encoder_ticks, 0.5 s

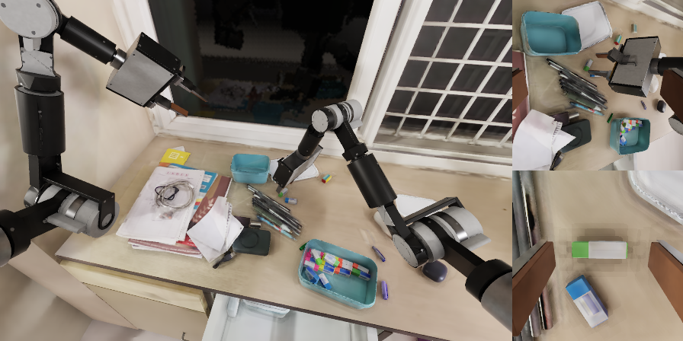R joints 158 -99 -114 -58 27 106 -14, 676 -95 46, 20 20 -96, 71 -70 0, 52. L joints -150 -99 109 -99 -48 112 -52, 667 151 340, 26 -66 -70, -22 -75 63, 74. Torso joints 474. Base. Camera 134 2 629, 72 0 -69, 0 -100 0
3842,923,752,1393,2351,3260,1892,52,337,918,3293,925,1500,3317,1456,74,474,0,0,2048

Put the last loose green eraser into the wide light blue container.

3810,914,770,1400,2314,3232,1875,46,337,918,3293,925,1500,3317,1456,74,474,0,0,2048
